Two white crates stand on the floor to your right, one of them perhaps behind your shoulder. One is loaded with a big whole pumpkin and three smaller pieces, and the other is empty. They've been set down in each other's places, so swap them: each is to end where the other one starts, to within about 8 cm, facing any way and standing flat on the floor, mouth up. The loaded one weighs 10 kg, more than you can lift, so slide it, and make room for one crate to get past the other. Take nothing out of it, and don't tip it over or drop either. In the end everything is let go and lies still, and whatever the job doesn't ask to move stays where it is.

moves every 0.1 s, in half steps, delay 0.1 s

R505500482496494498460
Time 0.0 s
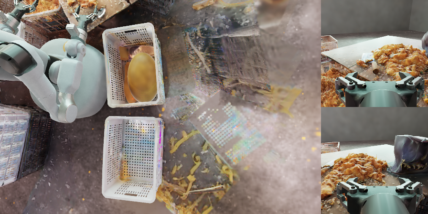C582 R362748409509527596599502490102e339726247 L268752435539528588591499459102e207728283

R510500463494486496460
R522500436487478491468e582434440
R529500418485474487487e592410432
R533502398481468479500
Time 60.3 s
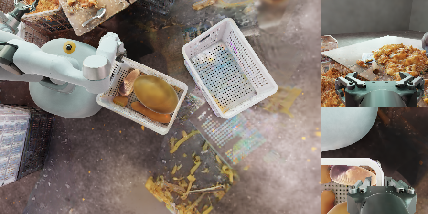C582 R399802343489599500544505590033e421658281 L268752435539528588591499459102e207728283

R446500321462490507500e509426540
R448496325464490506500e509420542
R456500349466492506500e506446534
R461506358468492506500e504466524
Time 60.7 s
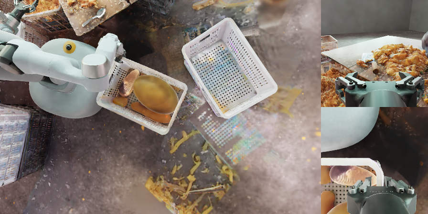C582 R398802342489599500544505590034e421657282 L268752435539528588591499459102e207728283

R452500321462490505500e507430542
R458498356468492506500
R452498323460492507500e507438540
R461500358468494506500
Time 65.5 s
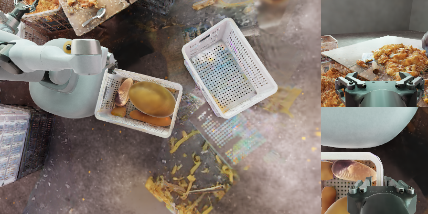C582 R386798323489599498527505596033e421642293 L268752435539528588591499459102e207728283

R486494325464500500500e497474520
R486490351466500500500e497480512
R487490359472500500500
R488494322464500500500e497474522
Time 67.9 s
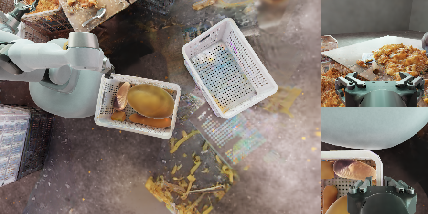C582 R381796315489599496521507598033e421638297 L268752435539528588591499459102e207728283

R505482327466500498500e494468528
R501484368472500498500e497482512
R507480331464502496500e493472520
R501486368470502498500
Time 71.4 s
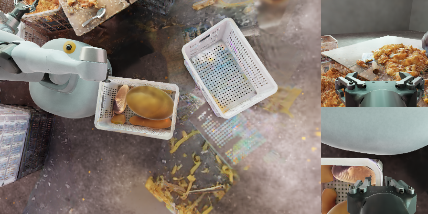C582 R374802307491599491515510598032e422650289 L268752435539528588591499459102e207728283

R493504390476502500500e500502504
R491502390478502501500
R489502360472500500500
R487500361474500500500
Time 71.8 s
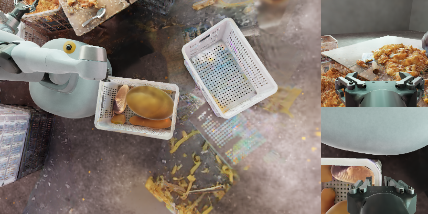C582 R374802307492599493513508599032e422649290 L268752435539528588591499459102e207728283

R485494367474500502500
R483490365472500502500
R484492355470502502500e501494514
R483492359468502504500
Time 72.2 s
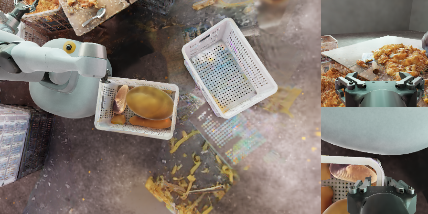C582 R374801309493600497511503599033e422649292 L268752435539528588591499459102e207728283

R480494323462502503500e501496512
R482494353468502502500
R490492376472502500500
R494492378476500500500
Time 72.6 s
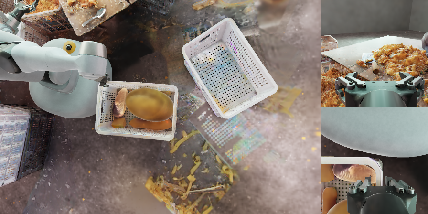C582 R372801299492599492509509599033e422648293 L268752435539528588591499459102e207728283

R494492376476498500500
R496494384478498499500
R501496396482498497500
R505492387482500497500
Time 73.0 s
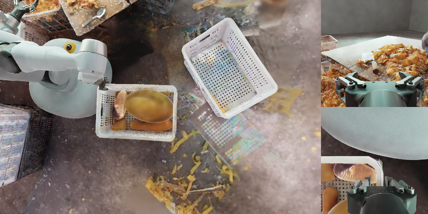C582 R370801294492599492505508599034e423648294 L268752435539528588591499459102e207728283

R502488386484498499500
R501488372480500499500
R501494370480498497500e500504496
R504490341476498498500e500500504
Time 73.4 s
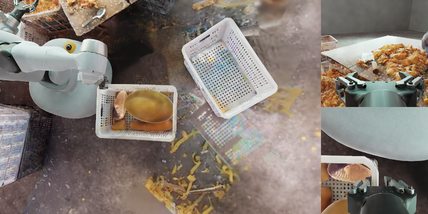C582 R370801293494600498502502600032e423649294 L268752435539528588591499459102e207728283

R499490364476500500500
R500486326472500498500
R500484352472502498500
R499486360474500500500
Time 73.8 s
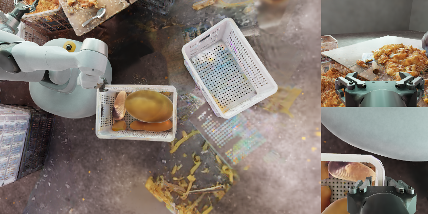C582 R370801296493600501501499600032e423649295 L268752435539528588591499459102e207728283

R503480327468502498500e501494510
R502484354470502498500
R501490362474500500500
R502482319470500498500e501496508
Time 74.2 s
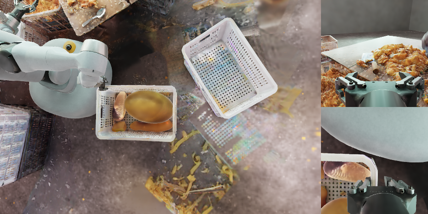C582 R369801291493600500500500600032e423649294 L268752435539528588591499459102e207728283

R502484356474500498500e500498500
R502478317466500498500
R500486354472500500500
R501478307466500498500e501496508
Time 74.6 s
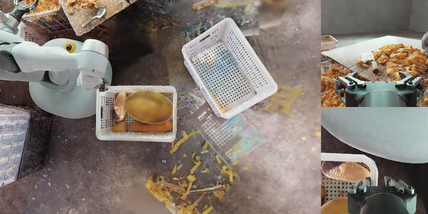C582 R369801290493600503498497600032e423650294 L268752435539528588591499459102e207728283

R502478356470502498500e500494504
R502474319464502498500
R503486360472502498500
R500500500500500500500
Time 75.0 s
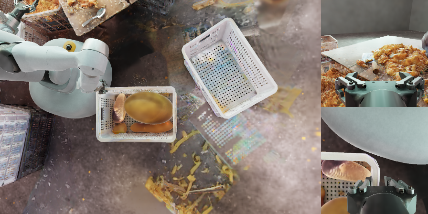C582 R369800288493600502498498600032e423650295 L268752435539528588591499459102e207728283

R500500500500500500500
R499498482
R501500492
R502500504
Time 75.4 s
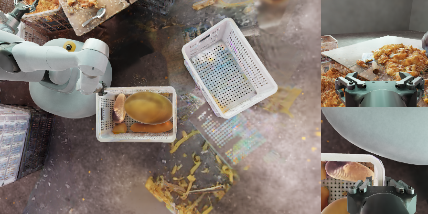C582 R368800288493600502498498600031e423650294 L268752435539528588591499459102e207728283

R502500504
R488516507504502504500
R473530510508506505500
R482518493502506504500
R498498474496502500500
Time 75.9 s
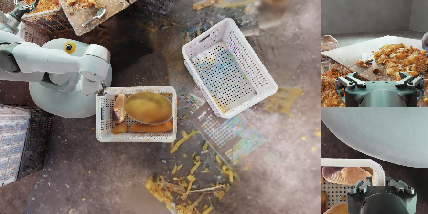C582 R365803288491599505500495600031e423653291 L268752435539528588591499459102e207728283

R505490458490500499500
R506496443486502499500
R505502431484502499500
R507506421482502497500
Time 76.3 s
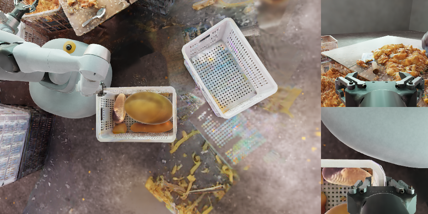C582 R365803288491599505500495600034e423653291 L268752435539528588591499459102e207728283

R507506417482502497500
R502506414482502499500
R500504408482500499500
R499504390478498499500e499510488
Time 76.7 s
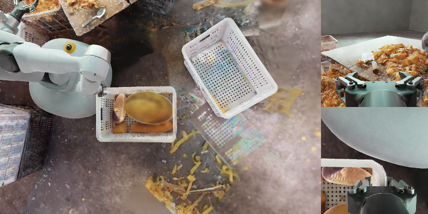C582 R365803288492599507498493600034e423653290 L268752435539528588591499459102e207728283

R495502388478498499500
R492500382476500500500
R494498382476500500490
R496500386478498499493
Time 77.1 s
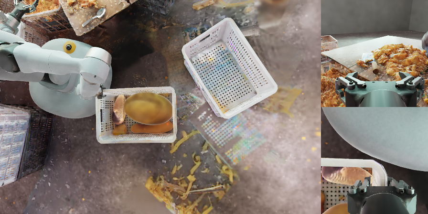C582 R364803284491599506496494600034e422654289 L268752435539528588591499459102e207728283

R498500374478496499500e499512490
R493498370476498500500
R493504340470498500500e497518482
R492500354472500500500e499512486
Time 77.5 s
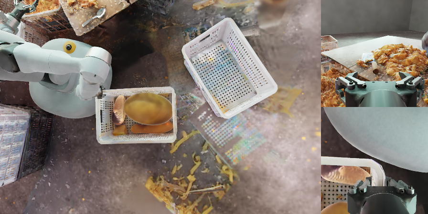C582 R364802285492599509491490599032e423654290 L268752435539528588591499459102e207728283

R489494360472502502500e499512490
R480496353472500504500
R478506313468500502500e496528470
R500500500500500500500
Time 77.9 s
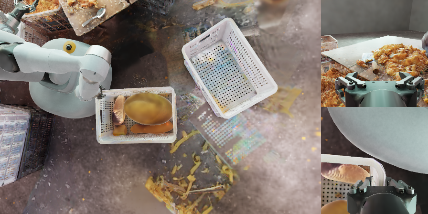C582 R365800288492599510490489599032e423653291 L268752435539528588591499459102e207728283

R500500500
R500498506
R501498520
R501500510
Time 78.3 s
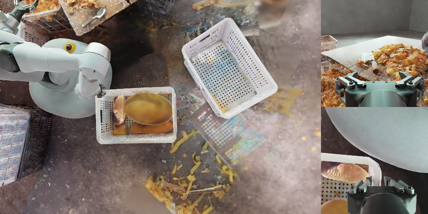C582 R365800287492599509490490599030e423653291 L268752435539528588591499459102e207728283

R501500510
R501500510
R496522504498510502500
R492542499492518507500
R505528484492512503500
R522504474494504494500
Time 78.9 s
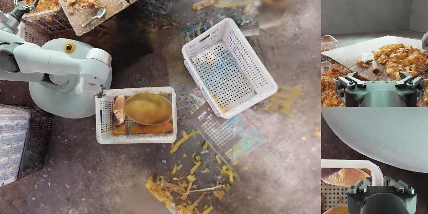C582 R364805286490599506498494600030e422655288 L268752435539528588591499459102e207728283

R523498460491500493500
R521502453490500495500
R524504440486500495500
R531508428484500493500
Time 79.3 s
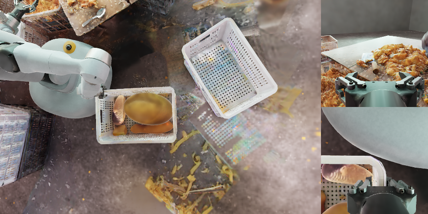C582 R366805284492600505497495600032e422655289 L268752435539528588591499459102e207728283

R529504424484500493500
R529500420484498493507
R528500412484498493500
R526504404482496493500
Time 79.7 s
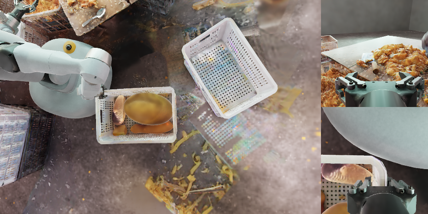C582 R366805284492600506496494600034e422655289 L268752435539528588591499459102e207728283

R529504390482496493500
R525500386480496493500
R522498382478496493500
R522498382478496493500
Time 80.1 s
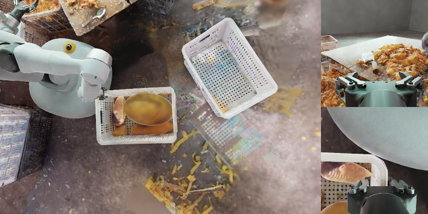C582 R366805283492599508494492599034e422655288 L268752435539528588591499459102e207728283

R525498366476494494500
R519498366474496496500
R526498344470496494500
R519494362472498496500
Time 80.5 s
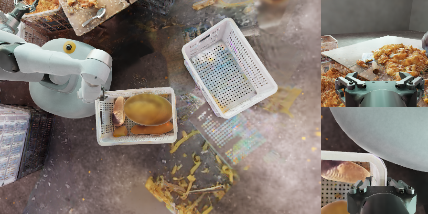C582 R366805282492599509490490599032e422656288 L268752435539528588591499459102e207728283

R517492357472496498500
R526490324468494496500
R518490354472496496500
R527488326468496494500
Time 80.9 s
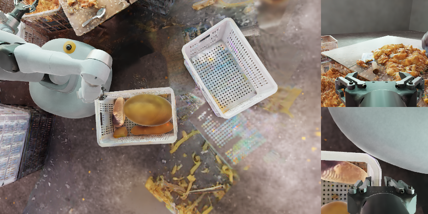C582 R365805280491599510489489599033e422656288 L268752435539528588591499459102e207728283

R519490356472496496500
R526486320468496496500e500496506
R518486350472496498500
R500500500500500500500
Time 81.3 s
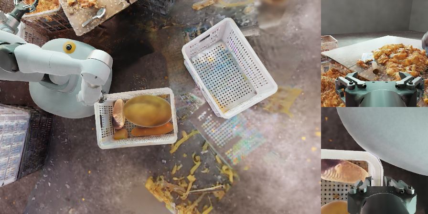C582 R364804277489599509487490599032e422656288 L268752435539528588591499459102e207728283

R500500500500500500500
R503504512
R505504518
R503502516
